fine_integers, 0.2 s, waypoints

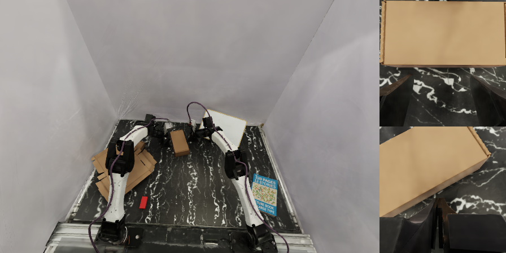R 559 11 48, 18 85 -49, 98 -22 -3, 3. L 525 142 64, 24 -77 -60, -95 -31 1, 78. Camera -104 6 887, 68 0 -73, 3 -100 3
55935,1056,4751,-17791,-14062,-10117,344,52502,14237,6419,19549,-14081,9730,7846

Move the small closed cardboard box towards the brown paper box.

55722,2441,4739,-17746,-13981,-10212,193,53128,12766,5093,19627,-13944,9565,7960
